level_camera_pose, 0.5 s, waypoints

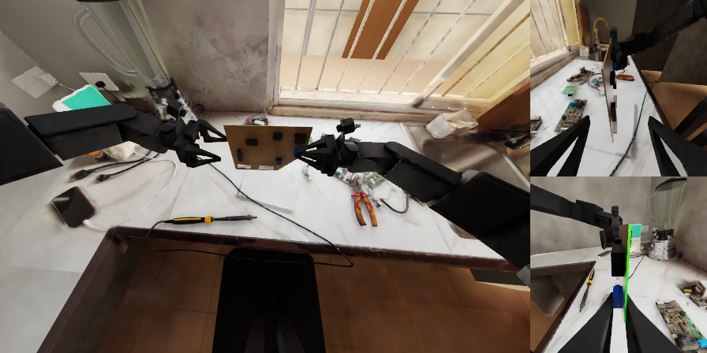R 94 320 258, -100 1 7, 7 13 99, 13. L -120 304 264, 98 18 -12, -10 -10 -99, 72. Base. Camera 492, 0 87 50, 100 0 0
R524580314400501507507513599013 L470576316598518488490490401072 B500500500

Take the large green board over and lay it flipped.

R520586314401506514514562577000 L466575317598518489491491401080
